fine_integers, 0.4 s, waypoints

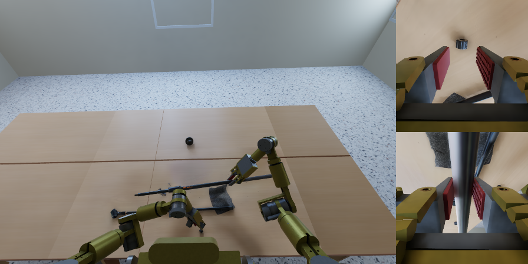R 522 -208 193, -13 52 -84, -98 -20 2, 22. L 319 -15 74, -5 -22 -97, 59 78 -21, 34. Camera -71 -44 1213, 70 2 -71, -1 -100 -3
52174,-20836,19306,-21082,17330,6394,2183,31901,-1549,7436,9641,29490,-3567,3393

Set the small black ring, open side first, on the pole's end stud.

52172,-20820,19286,-21099,17309,6391,0,30790,-2302,2207,11398,29040,-3424,3477
